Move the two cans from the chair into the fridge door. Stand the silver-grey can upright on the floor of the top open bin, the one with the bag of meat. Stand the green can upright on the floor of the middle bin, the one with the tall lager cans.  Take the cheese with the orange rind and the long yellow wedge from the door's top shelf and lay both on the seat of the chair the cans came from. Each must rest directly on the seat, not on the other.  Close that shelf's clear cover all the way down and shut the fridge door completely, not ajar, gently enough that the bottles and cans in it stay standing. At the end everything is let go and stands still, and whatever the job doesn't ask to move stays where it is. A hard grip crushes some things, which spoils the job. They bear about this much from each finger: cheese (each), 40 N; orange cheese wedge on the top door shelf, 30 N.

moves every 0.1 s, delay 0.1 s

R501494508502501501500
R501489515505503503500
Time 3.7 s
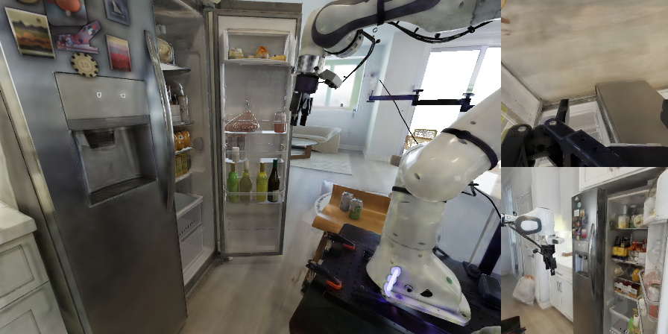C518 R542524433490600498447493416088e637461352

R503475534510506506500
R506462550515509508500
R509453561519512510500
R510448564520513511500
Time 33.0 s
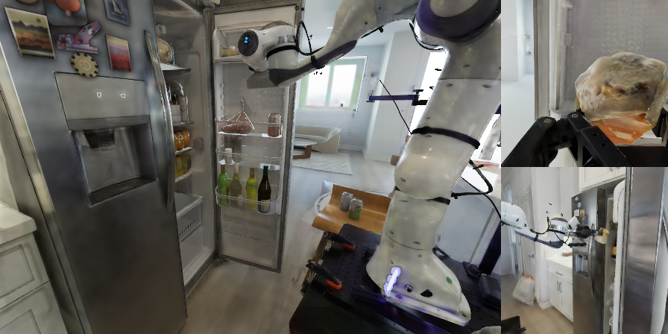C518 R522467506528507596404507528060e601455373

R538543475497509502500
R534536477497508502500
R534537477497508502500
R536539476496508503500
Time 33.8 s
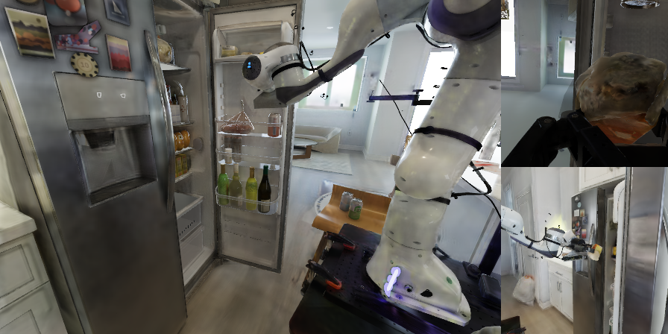C518 R534488500539512591408507538060e604455370

R539542475497509503500
R535534477497508502500
R536535478497508502500
R537536479497508502500
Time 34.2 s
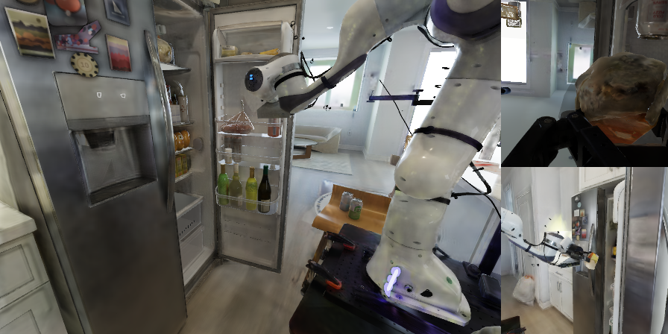C518 R540498497543514589410507543060e604455369

R540540479497509503500
R536533481497508502500
R537533483497508502500
R539535485497509502500
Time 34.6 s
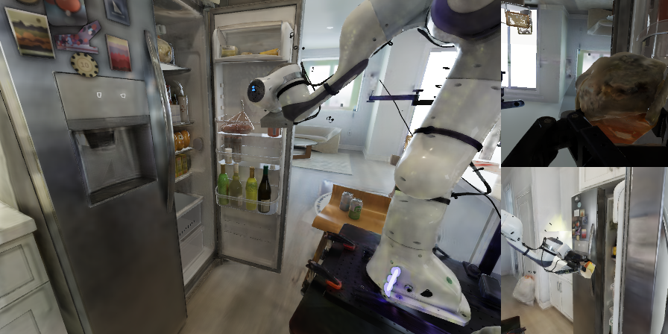C518 R546508495547517586412506547060e604455369

R543540485497509502500
R537532487498508502500
R537534488498508502500
R537536490497508502500
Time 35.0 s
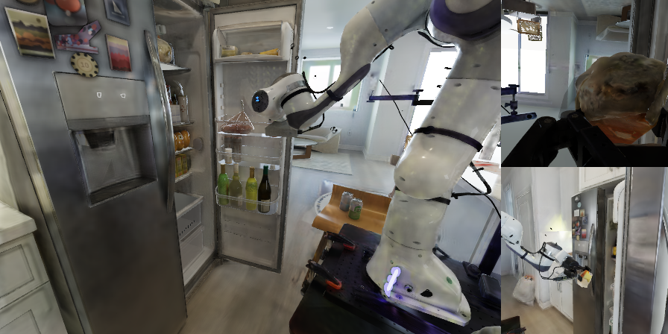C518 R553518494551519584414506551060e604455370

R539542491497509502500
R533534491497508502500
R533536493497508502500
R534538494497508502500
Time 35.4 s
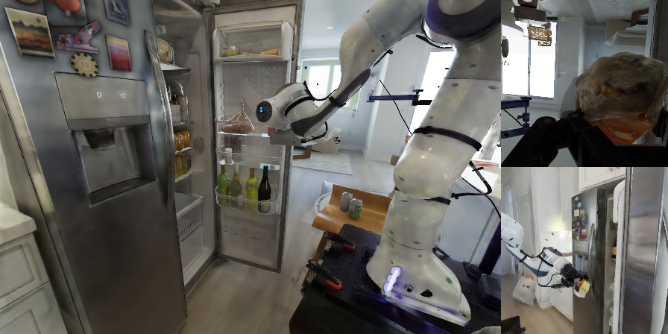C518 R560527494555521581417506555060e603455372

R538542495497508502500
R532535495497507502500
R531535497497506502500
R531537499498506502500
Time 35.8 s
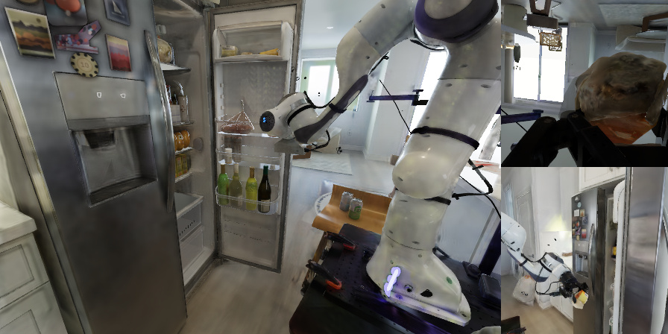C518 R568537494560523577420507560060e601456375

R534541501498506502500
R529533500498505502500
R529533503498504502500
R530534505498504502500
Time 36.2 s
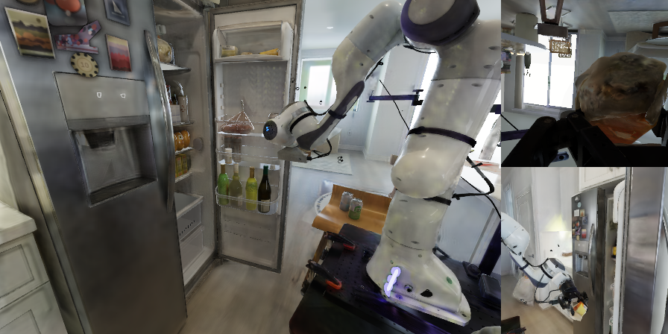C518 R574547496563525573423507564060e599457380

R534537507499504501500
R529531505499503501500
R529532506499503501500
R529533507499504501500
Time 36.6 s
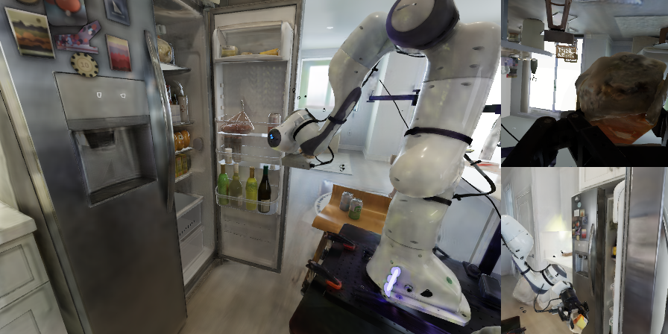C518 R581556499565527571425507566060e596458385

R532536509499504501500
R527530508499504501500
R527530511499503501500
R527531514499503502500
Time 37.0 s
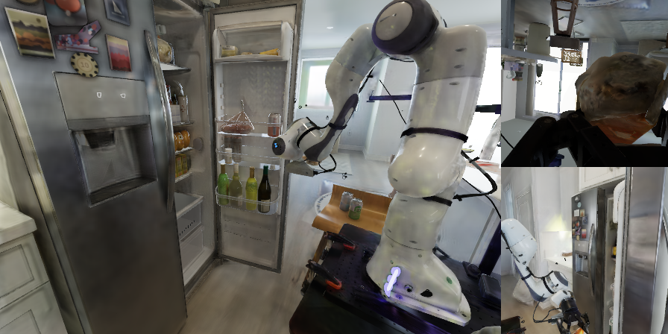C518 R588566502567528569427508568060e594460391

R530534516499504502500
R526529513499504501500
R527530514499504501500
R526532515499503501500
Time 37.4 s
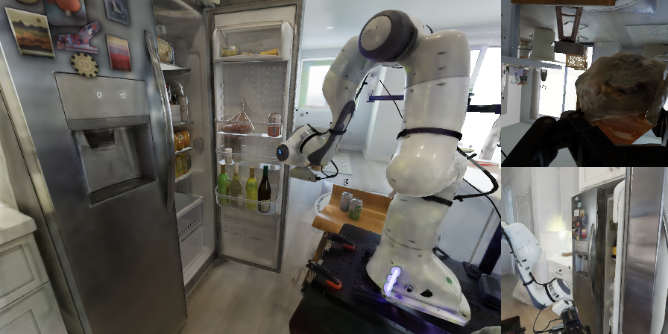C518 R595575506569529566429508570060e591463399

R529535517499504501500
R526529513499503501500
R527530514500504501500
R527531515500504501500
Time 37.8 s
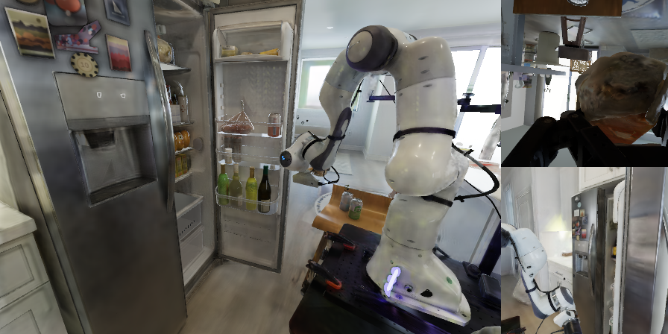C518 R602584511571530564431509572060e589468407

R529534517499504502500
R525529514499503501500
R527530515499503501500
R527531515500503501500
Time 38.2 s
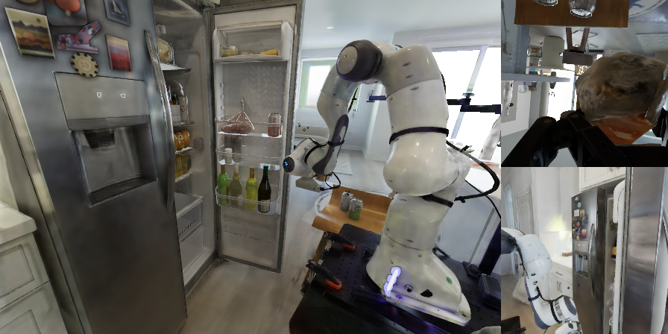C518 R608593516572532562433509574060e587474414

R529534517500504501500
R525528513500503501500
R526529514500503501500
R527530515499503502500
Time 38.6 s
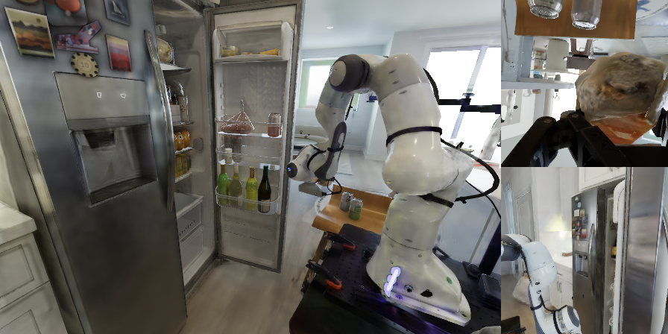C518 R615602521574532559435510575060e587480422

R530533517499504502500
R526527514500503501500
R525530514500503501500
R523533514500503501500
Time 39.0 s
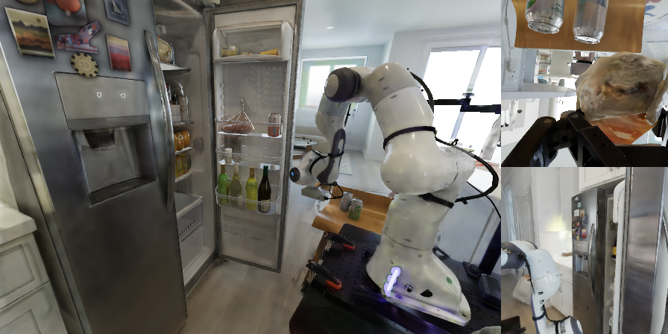C518 R622611525575534557437510577060e587487428

R523534514500503501500
R523539513e508533524
R522542512500502501500e508536524
R518537509
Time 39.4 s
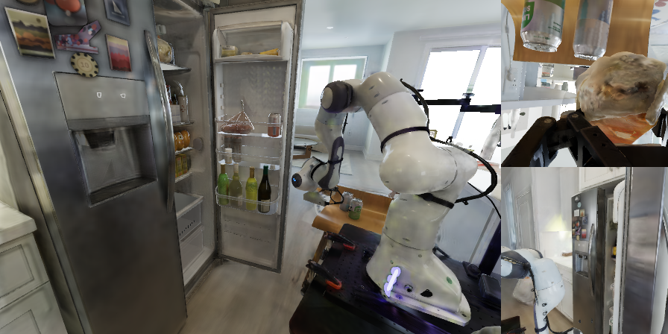C518 R627622529576534555438511578060e587496435

R513539507
R509541506
R506532504
R505534503
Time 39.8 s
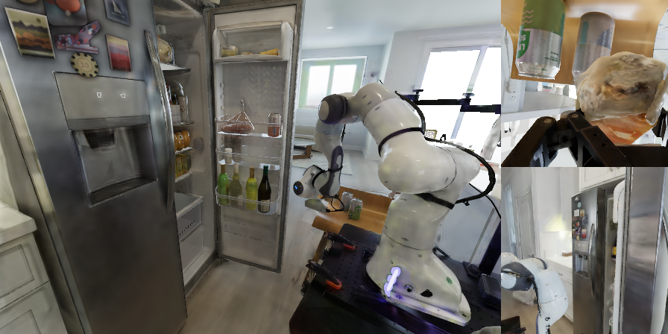C518 R630634531576535555439511578060e588506440

R505533502
R506530502e509526511
R506528502e511524510
R507523501
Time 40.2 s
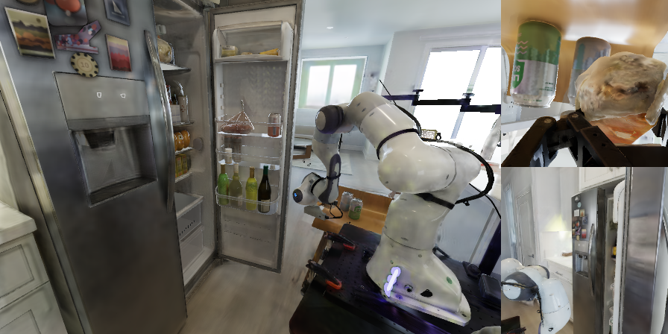C518 R629645531575536555438511578060e588514443

R508516501502502499500
R507511501502502498500
R506507500502502498500
R505505499502502498500
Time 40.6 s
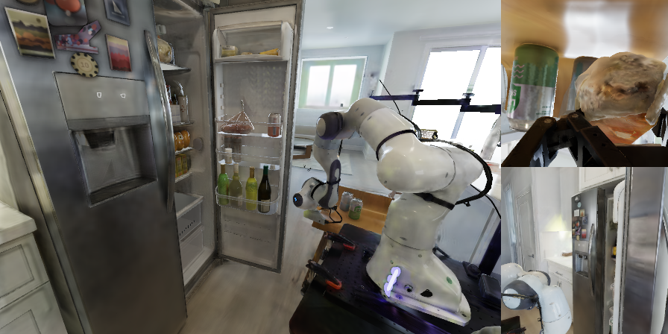C518 R630651532575537555438510578060e590520445

R506504499502502498500e511507504
R507504498502502499500e512506504
R508504498
R508503498
